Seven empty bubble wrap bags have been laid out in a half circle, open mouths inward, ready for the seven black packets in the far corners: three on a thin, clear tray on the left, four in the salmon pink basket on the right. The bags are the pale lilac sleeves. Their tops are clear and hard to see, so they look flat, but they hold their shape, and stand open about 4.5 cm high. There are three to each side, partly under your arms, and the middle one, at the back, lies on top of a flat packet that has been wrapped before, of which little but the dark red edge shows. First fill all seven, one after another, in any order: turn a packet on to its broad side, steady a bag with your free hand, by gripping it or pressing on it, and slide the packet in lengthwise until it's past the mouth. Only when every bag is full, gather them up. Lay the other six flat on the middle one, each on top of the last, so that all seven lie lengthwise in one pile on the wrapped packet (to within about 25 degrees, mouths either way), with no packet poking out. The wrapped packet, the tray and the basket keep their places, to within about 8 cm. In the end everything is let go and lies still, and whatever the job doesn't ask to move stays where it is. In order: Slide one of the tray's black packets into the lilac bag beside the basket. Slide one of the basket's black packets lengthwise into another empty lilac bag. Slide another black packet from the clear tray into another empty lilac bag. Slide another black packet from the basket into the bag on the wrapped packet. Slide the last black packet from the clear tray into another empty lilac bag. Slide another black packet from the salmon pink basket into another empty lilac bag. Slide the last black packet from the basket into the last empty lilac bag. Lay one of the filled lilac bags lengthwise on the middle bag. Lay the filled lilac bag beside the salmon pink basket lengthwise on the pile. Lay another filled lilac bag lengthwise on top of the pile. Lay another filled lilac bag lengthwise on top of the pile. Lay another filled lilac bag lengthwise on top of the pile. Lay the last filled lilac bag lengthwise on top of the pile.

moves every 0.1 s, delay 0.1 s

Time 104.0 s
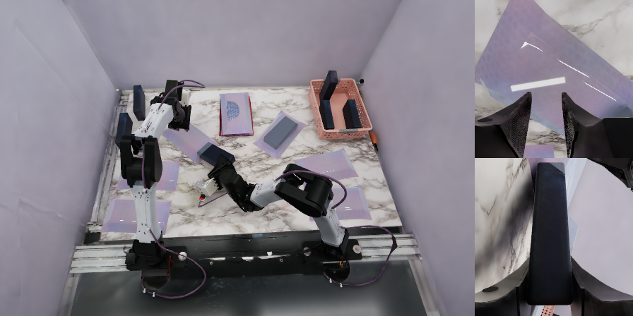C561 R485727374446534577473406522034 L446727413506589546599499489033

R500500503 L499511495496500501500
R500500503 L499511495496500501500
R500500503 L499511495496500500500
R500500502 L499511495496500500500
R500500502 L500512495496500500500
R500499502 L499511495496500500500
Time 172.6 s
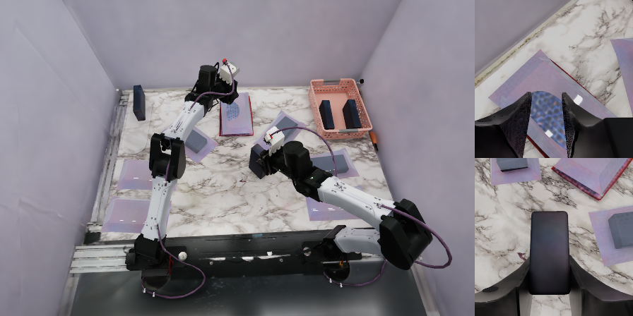C561 R523704365440541569575500566034 L501705444564537567572500431034

R497520503498502498490
R497517503498501498490
R497515503
R497516502498501497490
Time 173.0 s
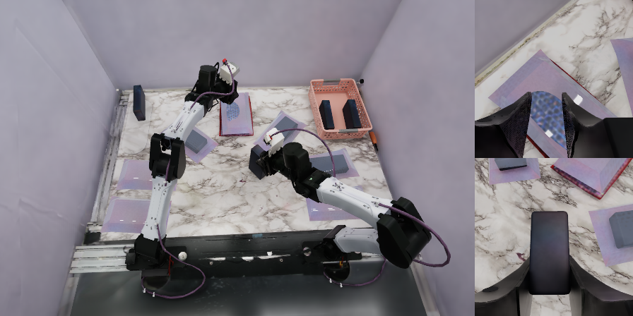C561 R523705365440540569576500565034 L501705444564537567572500431034

R497516502498501497490
R498516501498501497490
R500510501
R499503500
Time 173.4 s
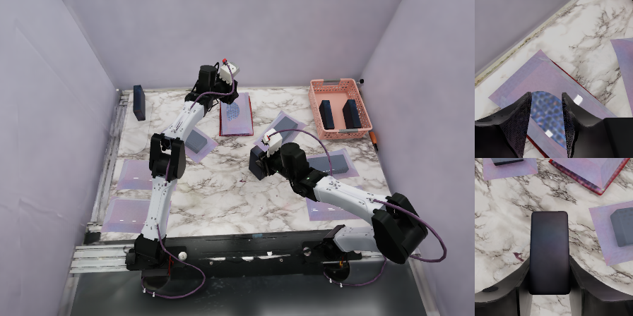C561 R523709366442543569576499565034 L501705444564537567572500431034

hold
hold
hold
hold
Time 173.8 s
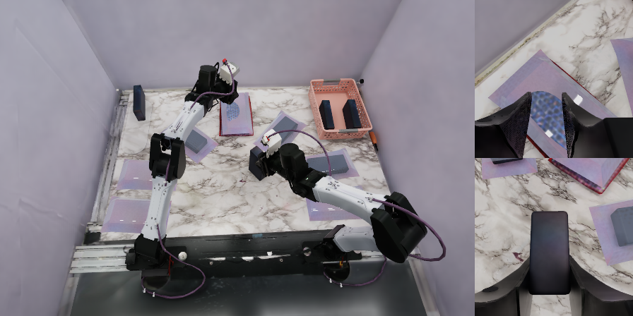C561 R523709366442543569576499564034 L501705444564537567572500431034

hold
R500500500500500500519
R500500500500500500519
R500500500500500500518
R501502499
R502504498
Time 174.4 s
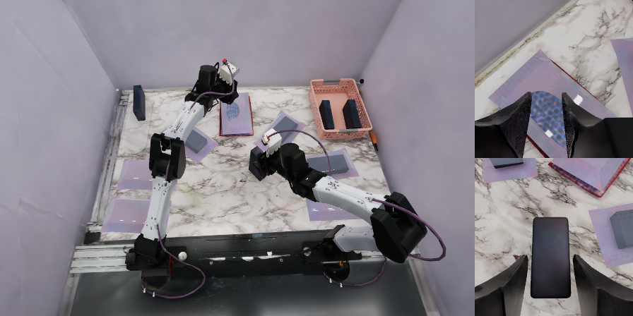C561 R522708366442541570577499564051 L501705444564537567572500431034

R502504498
R502504498
R504510495492500494500
R507515491485500488500
R508516491479500483500
R507511493477500481500
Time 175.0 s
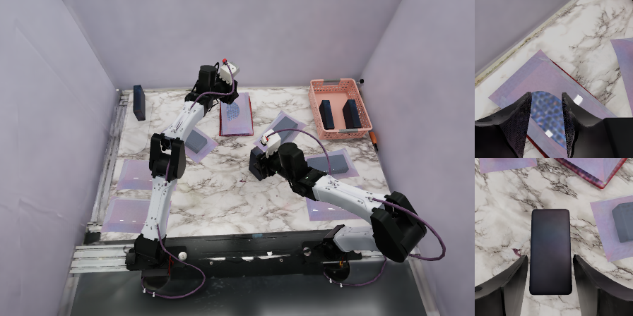C561 R523711365444548567576499565051 L501705444564537567572500431034

R508510493475500480500
R510512490474501478500
R509510491477501481500
R507508492482500485500
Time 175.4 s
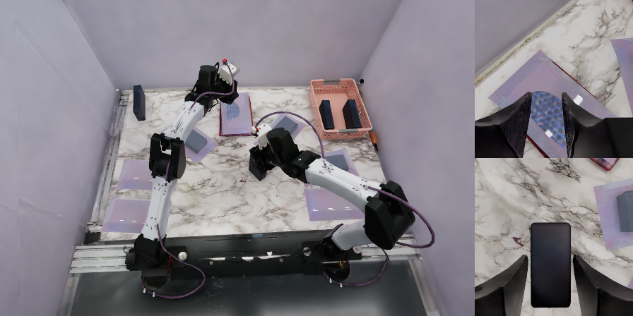C561 R522710367453568556576499565051 L501705444564537567572500431034

R507505493486500488500
R504502495489500491500
R502499498491500492500
R500497500492500493500
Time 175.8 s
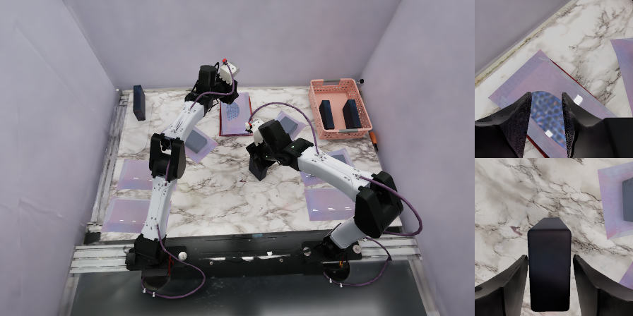C561 R522711367460579547576499565051 L501705444564537567572500431034

R500497500492500494500
R501498499494500495500
R503499496495500497500
R504500495496500497500
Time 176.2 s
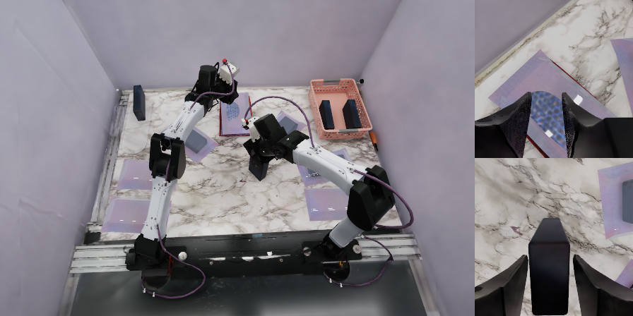C561 R521711368464582544576499565051 L501705444564537567572500431034

R503499496497500498500
R502498497
R501498498
R501498499
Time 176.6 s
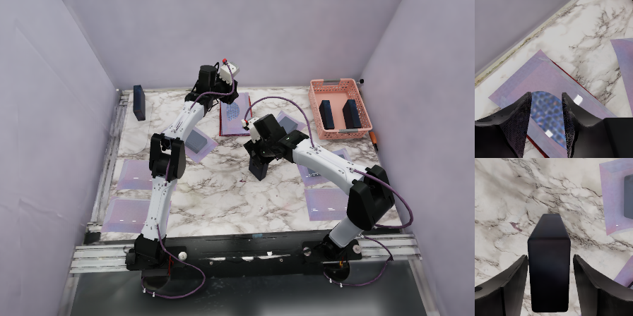C561 R522711367465584542576499565051 L501705444564537567572500431034

hold
hold
hold
hold
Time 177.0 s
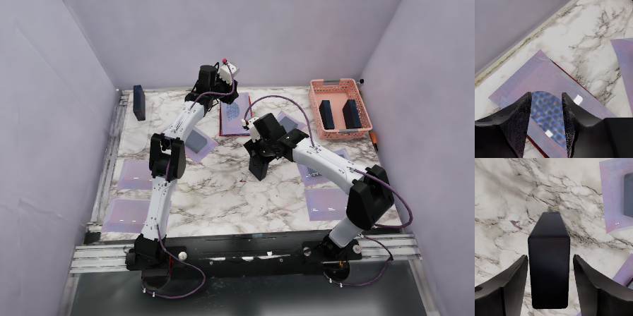C561 R522710367466584541576499565051 L501705444564537567572500431034

hold
hold
R499499501501500500460
R499499501501500500460
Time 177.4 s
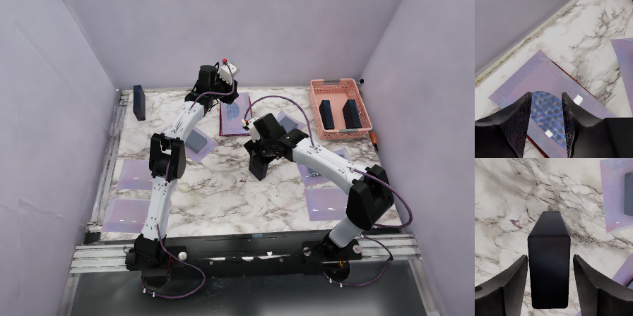C561 R523711367466585541576500565047 L501705444564537567572500431034

R499499501501500500460
R499499501501500501468
R499499501501500501468
R499499501501500501468
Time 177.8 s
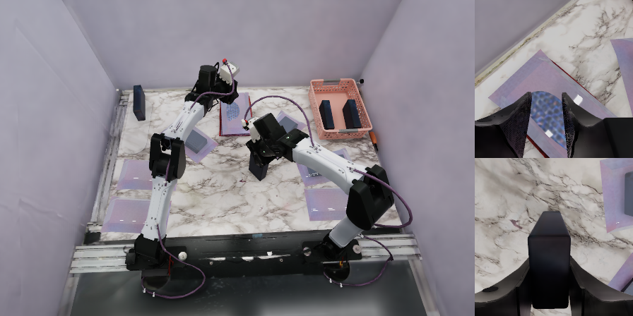C561 R523711367466585541576500565034 L501705444564537567572500431034

R499484501502499500490
R498469501503498500490
R498455501504497499490
R495460500510493497490
R495474497514489493490
R497490494518485489490
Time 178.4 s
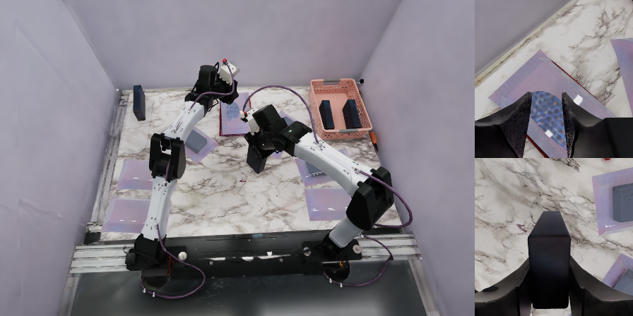C561 R520700368464582545575497566034 L501705444564537567572500431034

R497493496521483488490
R498493500524483490490
R496489505527483491490
R494486508529482493490
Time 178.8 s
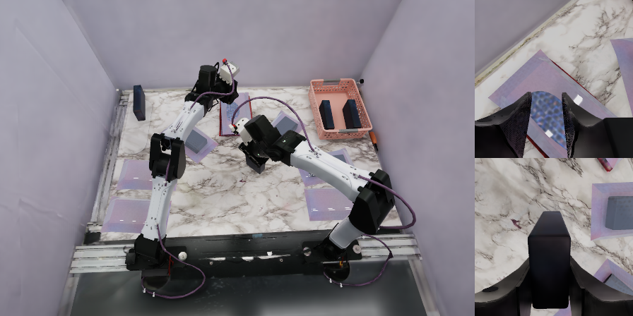C561 R518702365466580549562480576034 L501705444564537567572500431034

R492484509529482493490
R490483509530482493490
R490482510530482494490
R489482509530482494490
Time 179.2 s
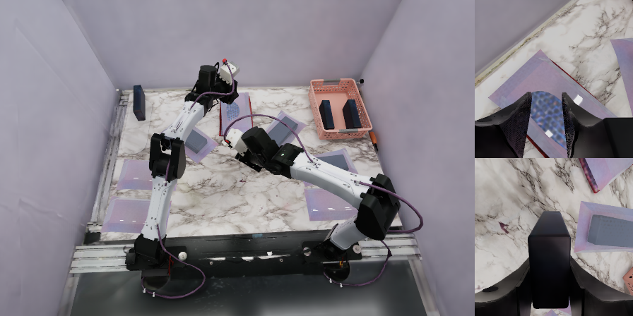C561 R515703364463572558545459580034 L501705444564537567572500431034

R490481509530483494490
R489478509530483494490
R488478509531483495490
R488477508531482495490 L500509499
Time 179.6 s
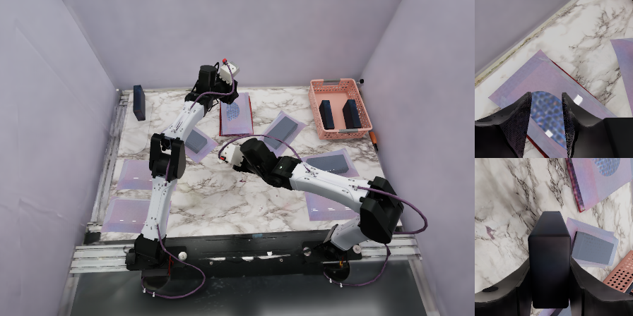C561 R512704364457564564526441576034 L501705444564537567572500431034

R489477508531482495490 L499518498
R488475507531482496490 L499527497
R487474507531482496490 L499532497
R487487509529484497490 L500530500
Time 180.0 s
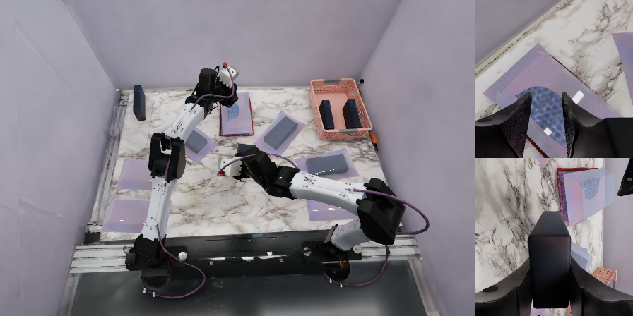C561 R509705365451554568507425565034 L500710443564539566572499431034

R487498511526485498490 L500524502
R489501511521488500490 L501515504504500499500
R490506514515492501490 L501513503503500499500
R492503517511495503490 L501515503
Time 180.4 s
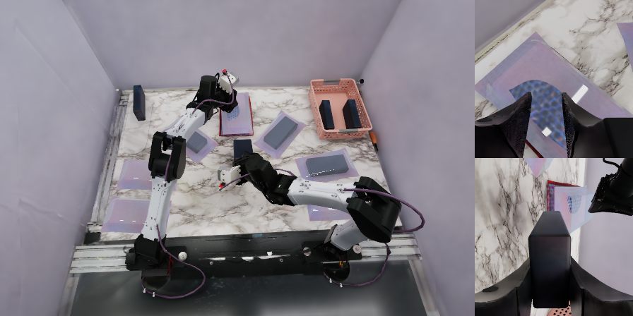C561 R507709366445545570495414551034 L500716442564538566572499431034

R495499519510497505490 L500519501
R498499518508498505490 L500521501
R498500514507498504490 L500523500
R498499511506498504490 L500523500
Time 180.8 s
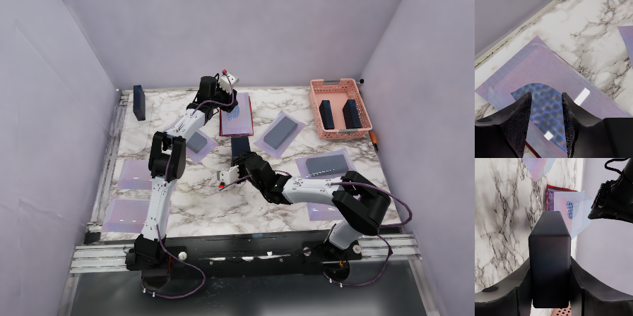C561 R505712371443542570494412548034 L500715443565536567572500431034

R499499510505498503490 L500524500
R500498510505498503490 L500526499
R501498510505498503490 L500527499
R500498510505498503490 L500528499
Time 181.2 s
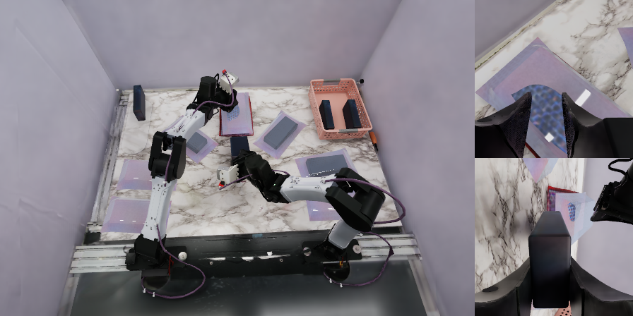C561 R505715373442542570494412548034 L501715443565535568572501431034

R500496507505498503490 L499527499
R500494505505499503490 L499526499
R500491504505499503490 L499527499497500501500
R500491504505499503490 L500526499497500501500
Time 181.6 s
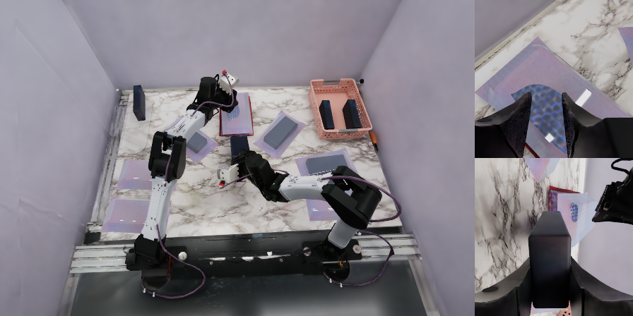C561 R504716374442542570494412548034 L501716443565535568572501431034

R500491503505499503490 L500526499497500501500
R500491503505499503490 L500525499497500501500
R501493503505499502490 L499523499497500501500
R501495502503499501490 L499519499497500501500
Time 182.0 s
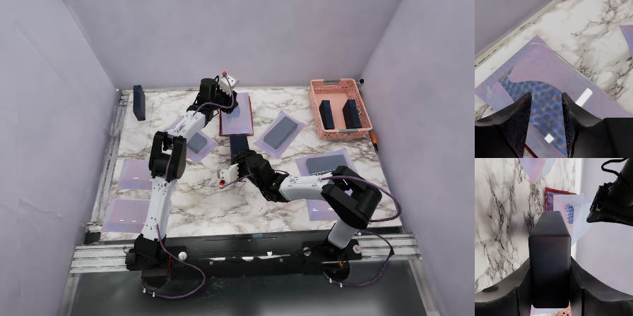C561 R504715374441539571495411546034 L501717443565534568572501431034

R501496502 L499518497496500501500
R500497501 L499518496495500502500
L499518496495500502500
L498518495495500502500
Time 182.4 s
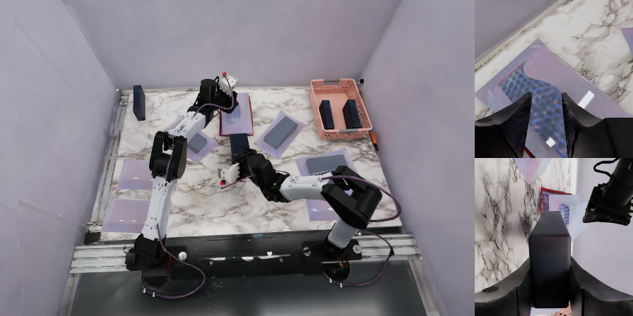C561 R504714375440537571496410544034 L501718444565532569572502431034

L498517496495499502500
L498517496495499502500
R500501505501500501490 L498517495494499502500
R499503511501501502490 L497517496494499502500
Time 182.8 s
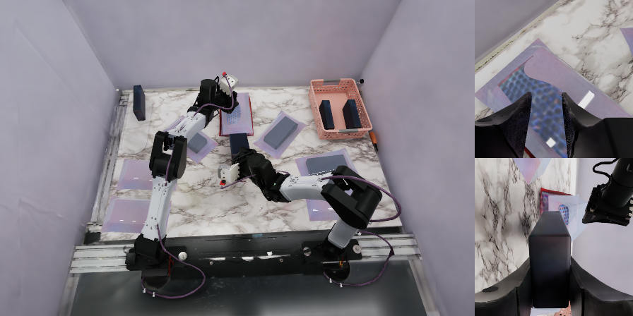C561 R504714375440537571496410543034 L501718444565532569572502431034

R498505516 L497517496494499502500
R498508519 L497516496495499502500
R497504518499500499490 L497516496495499502500
R495495517500499499490 L497517496495499502500
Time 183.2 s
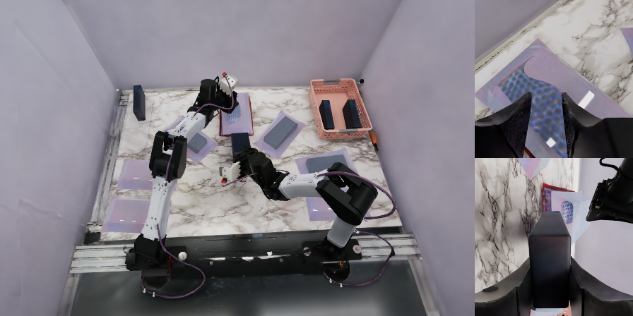C561 R506718378441538571496411544034 L501718444565532569572502431034

R493474515504500502490 L497517496494499502500
R493463512507501503490 L498516496494499502500
R494479507509500502490 L498516496494499502500
R494490505510500501490 L498516496494499502500
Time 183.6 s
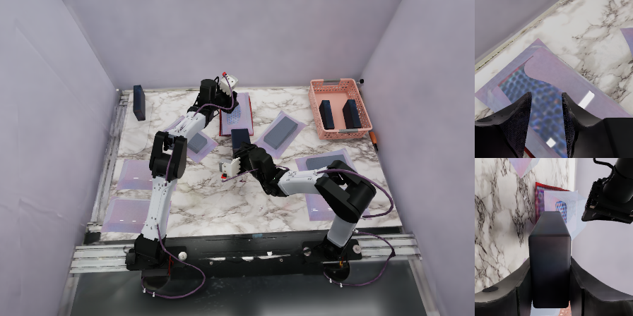C561 R506716382441536572496410542034 L501718444565532569572502431034

R494493504510500502490 L497516496494499502500
R496500507510501502490 L497517496494499502500
R498500510511502502490 L497516496494499502500
R500500510510502502490 L498516495494499502500
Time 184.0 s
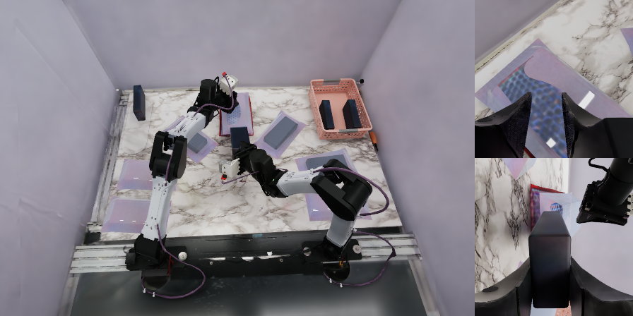C561 R505716383440532574496407537034 L501718444565532569572502431034

R499500509508502502490 L498517495494499502500
R500499508506501502490 L497517496494499502500
R499500509505501501490 L497516496495499502500
R498502508504501501490 L497517496494499502500
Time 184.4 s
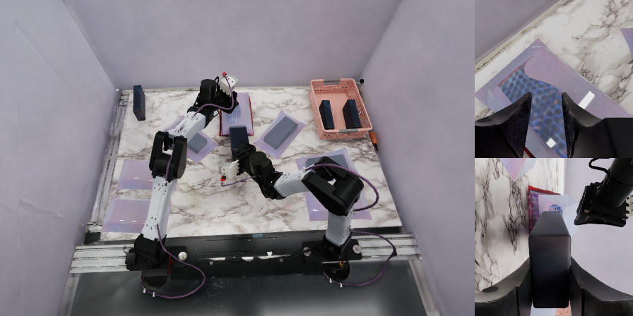C561 R504718384440528575497405532034 L501718444565532569572502431034

R498502508504501501490 L498517495494500502500
R498501506503501501490 L497516496494499502500
R498498505 L497517495494499502500
R498497504 L498516495494500502500
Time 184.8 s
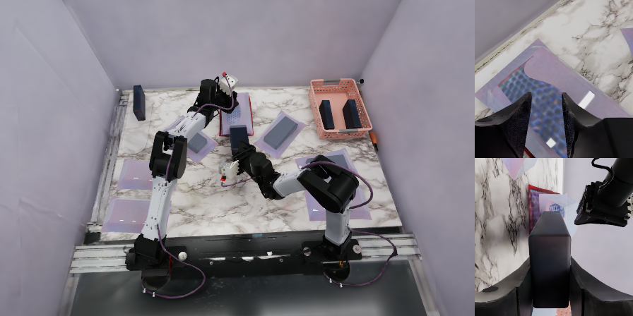C561 R504719385440526576497405530034 L501718444565532569572502431034

R498497504 L498516495494500502500
R498498504 L498516495494499502500
R498498504 L498516495494500502500
R498498504 L498517495494500502500
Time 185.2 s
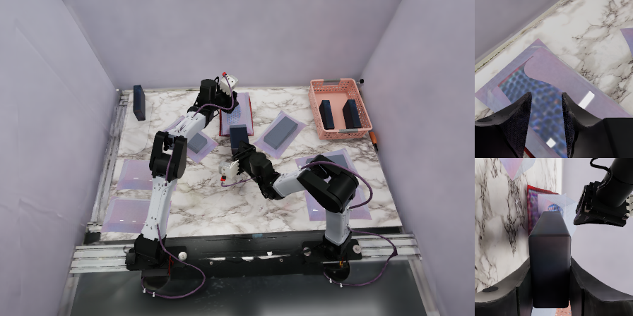C561 R504719385440525576497405530034 L501718444565532569572502431033

R498497503 L497516496494499502500
R498496503 L498516495494500502500
R499496503 L499516495494500502500
R499497502 L498517495494500502500
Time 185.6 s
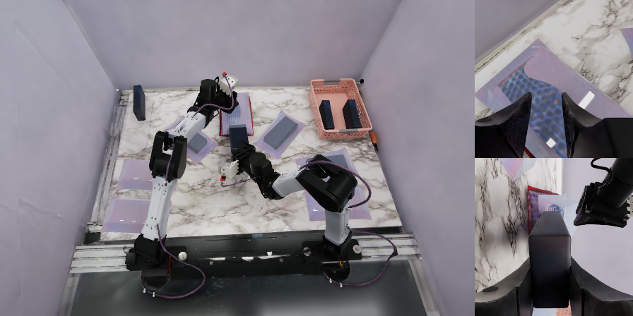C561 R504719386440525576497404529034 L501718444565532569572502431033

R500498501 L499517495494500502500
R500498501 L498517495494500502500
R500498501 L498516495494500502500
R500498501 L498517495494500502500
R500498501 L499517495494500502500
R500498501 L499517495494500502500
R500498501 L499516495494500502500
R500498500 L499516495494500502500
R500498500 L498516495494500502500
L498516495494499502500
L498517495494499502500
L499516495494500502500
L497517495494499502500
L497516495494499502500
R504500502505501500490 L498517495494499502500
R508503503510502500490 L498517495494499502500
R504500509514501502490 L497516495494499502500
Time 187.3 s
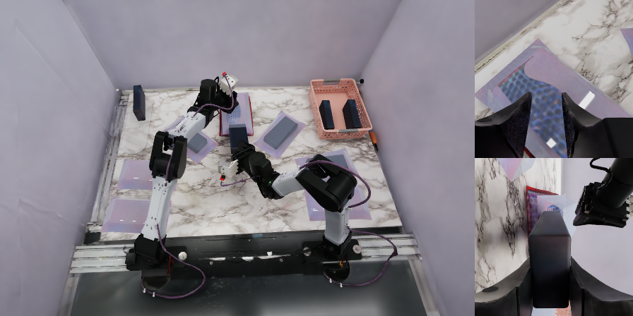C561 R504719386440524576497404529034 L501717444565532569572502431033

R499496513516500503490 L497516496494499502500
R498497514516498503490 L497517495494499502500
R496498514516497503490 L497516495494499502500
R495500516515497502490 L497517495494500502500
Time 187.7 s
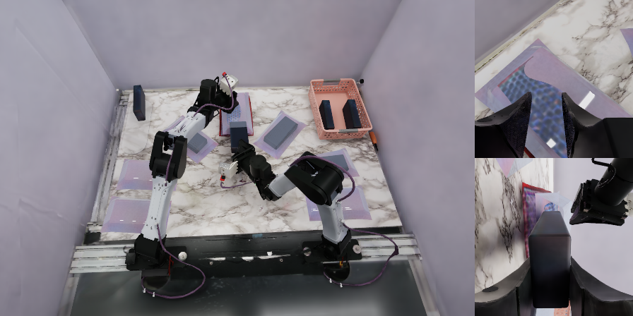C561 R504723390441516579498402519034 L501718444565532569572502431033

R495502518513497502490 L497516495494500503500
R494502521510496501490 L498516495494500503500
R494503522508496501490 L499516495494500502500
R495505523506496500490 L498516495494499502500
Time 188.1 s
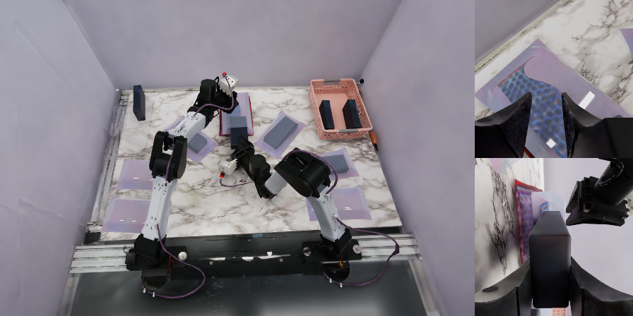C561 R503725397442508581499400509034 L501718444565532569572502431033

R495508523504496499490 L498516495494499502500
R495507517503496499490 L498516495494500502500
R496506511501496499490 L497516495494499502500
R496504503501496499490 L497516495494499502500
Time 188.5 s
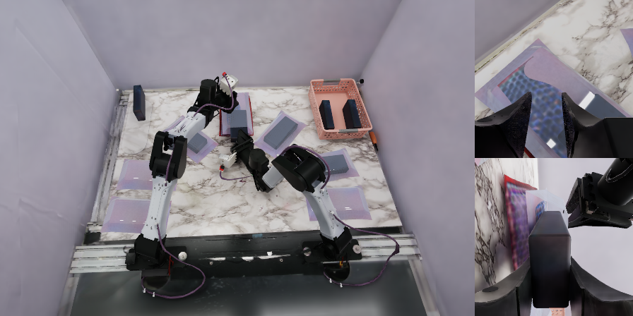C561 R503726405443504582500400505034 L501718444565532569572502431033

R496503498501496499490 L498516495494500502500
R496503497501496499514 L498516495494500502500
R496503497501496499514 L498516495494500502500
R496503497501496500513 L499516495494500502500
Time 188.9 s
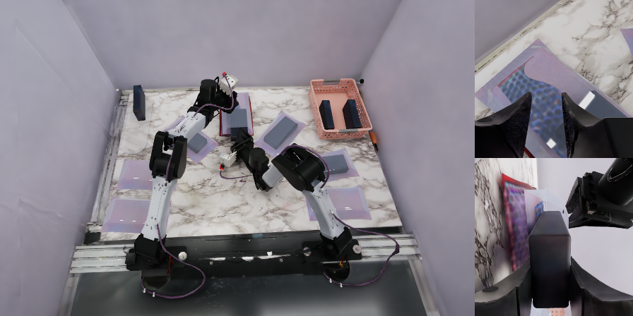C561 R503726406443503582500400504039 L501718444565532569572502431033

R497506497499496499500 L498516495494500502500
R497509496498496498500 L498516495494500502500
R497509496498496498500 L498516495494500502500
R498509496498497498500 L499516495494500502500
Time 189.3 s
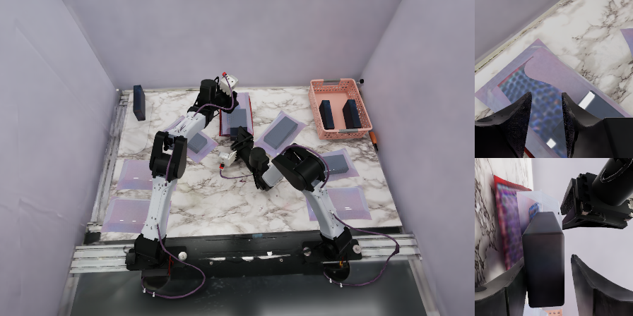C561 R503724406442501582501400502047 L501718444565532569572502431033

R499516495490497498509 L499516495494500502500
R501522495482499497509 L499516495494500502500
R502522495482500497507 L498516495494500502500
R504521495476500497513 L498516495494500502500
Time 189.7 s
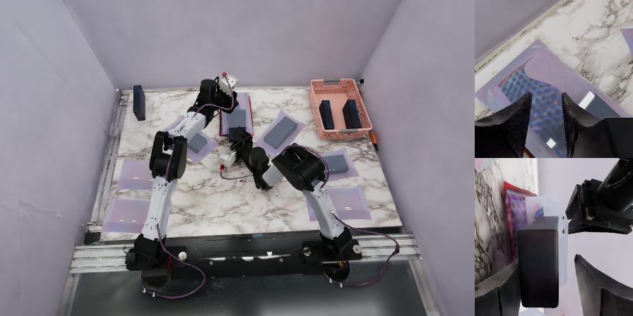C561 R502727406440505580499400506055 L501718444565532569572502431033

R505516494472501497513 L498516495494500502500
R504509498469501497519 L499516495494500502500
R503505501469501496510 L499516494494500502500
R502504501476501497507 L499516495494500502500
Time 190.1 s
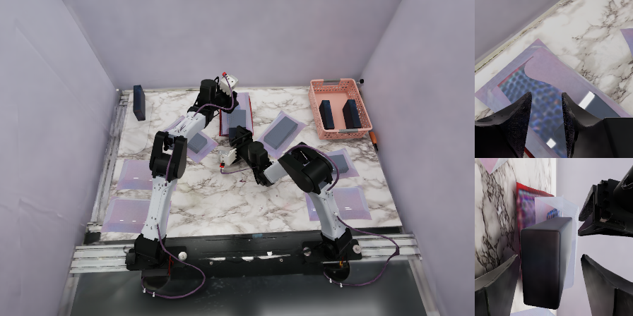C561 R502728406439520577498403523073 L501718444565532569572502431033

R503504499482501498500 L498516495494500502500
R505509494487502498500 L498516495494500502500
R505511493489501498500 L498516495494500502500
R504505495492502499500 L499516495494500502500
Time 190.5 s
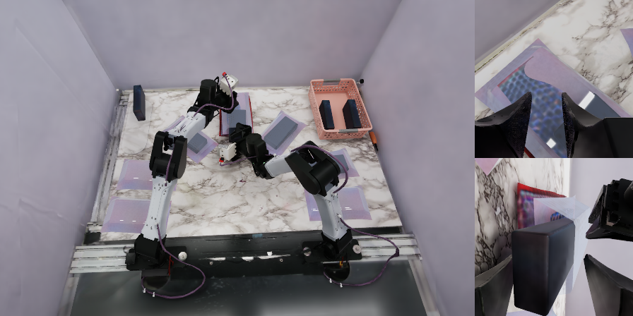C561 R501728407439529574496406534077 L501718444565532569572502431033

R503502496493502499500 L499516495494500502500
R503500497495502500500 L499516495494500502500
R502497498497501500500 L498516495494500502500
R502497499 L498516495494500502500
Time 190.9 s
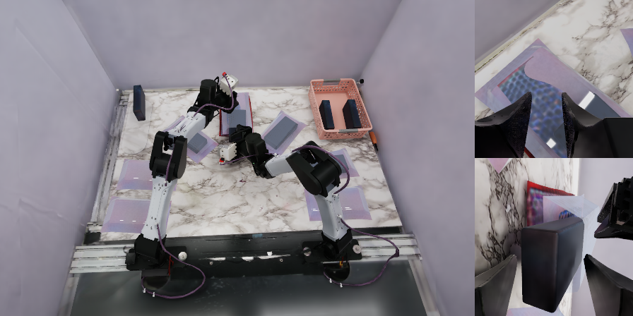C561 R502729406440534573496408539077 L501718444565532569572502431033

R502501499 L499516495494500502500
R501503500 L499516494494500502500
R501503500 L499516495494500502500
R501502500 L498516495494500502500
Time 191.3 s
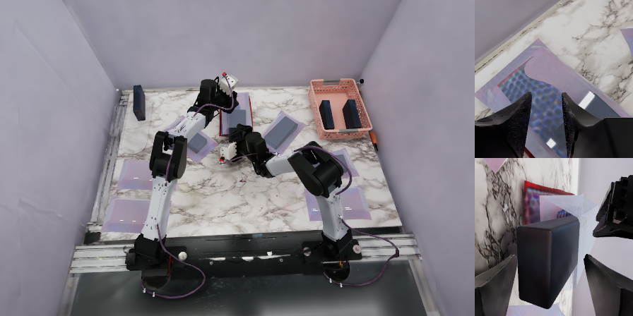C561 R502728406440534572496409540077 L501718444565532569572502431033

L498516495494500502500
L498516495494500502500
L499516495494500502500
L499516495494500502500
L499516495494500502500
L498516495494500502500
L498516495494500502500
L498516495494500502500
R501503490499501499500 L499516495494500502500
R502504479499502499500 L499516495494500502500
R502504470498502499500 L499516495494500502500
R501500466497501501500 L498516495494500502500
R500497465497500501500 L498516495494500502500
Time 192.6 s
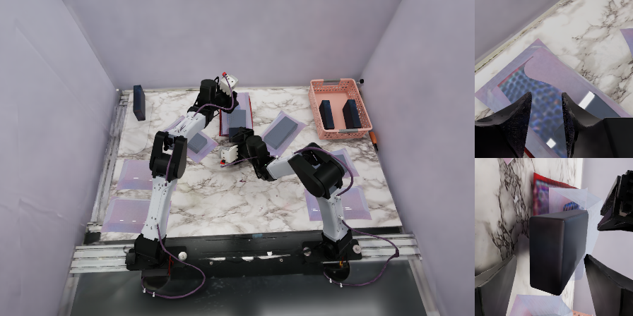C561 R504730402443536574495409541077 L501718444565532569572502431033

R501494469498501502500 L498516495494500502500
R504489468501501502475 L499516495494500502500
R505486468503500503475 L499516495494500502500
R506484470505499503482 L499516495494500502500
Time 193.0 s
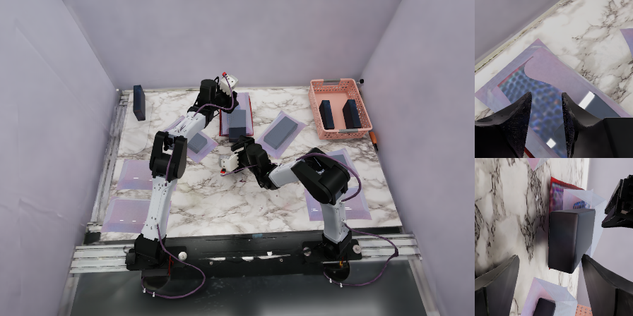C561 R505729392443538573494410543062 L501718444565532569572502431033

R504484479505499503500 L498516495494500502500
R501484494505500503500 L498516495494500502500
R498485504505500503500 L498516495494500502500
R497487508505500502500 L499516495494500502500
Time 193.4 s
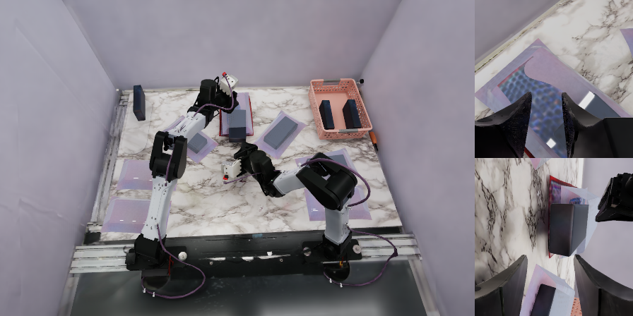C561 R507726387442535573495408540053 L501718444565532569572502431033

R496489506505499501500 L499516495494500502500
R496489508505499501500 L499516495494500502500
R495488510505499501500 L498516495494499502500
R496488512505499501500 L498516495494500502500
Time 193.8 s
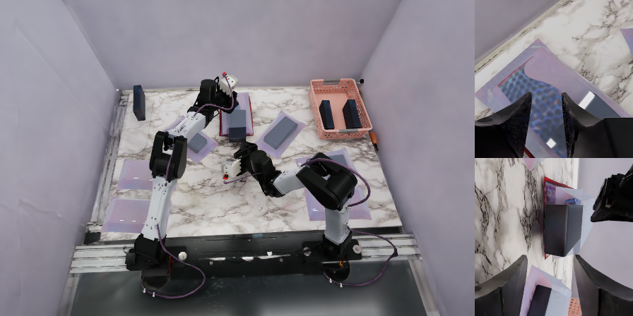C561 R507725387441533574496407538053 L501718444565532569572502431033

R495488514506499501500 L498516495494500502500
R495490513505499501500 L498516495494499502500
R495493510504499501500 L499516495494500502500
R494497506503498500500 L498516495494500502500
